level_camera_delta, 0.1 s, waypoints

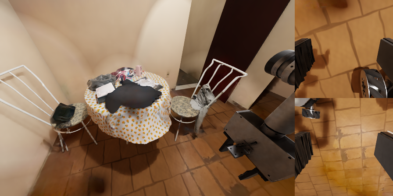R 284 363 139, 0 100 0, -15 0 99, 72. L -447 908 48, 0 97 23, 100 1 -4, 72. Base. Camera 510, 0 60 80, 100 0 0

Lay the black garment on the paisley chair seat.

R500500500500500500500 L500500500 B513492511
